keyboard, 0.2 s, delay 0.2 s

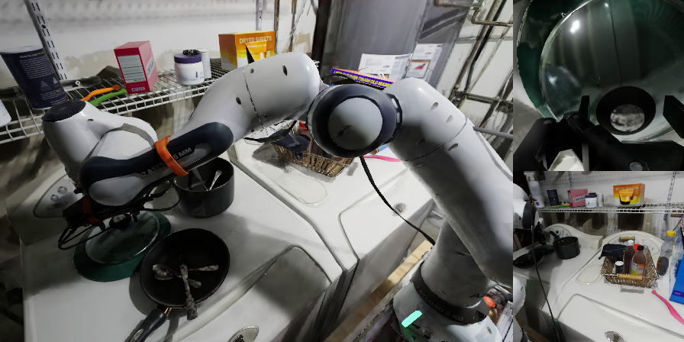R -347 504 457, -7 99 16, -89 1 -45, 74. Camera 557, 1 58 81, 100 -3 0

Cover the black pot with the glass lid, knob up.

-
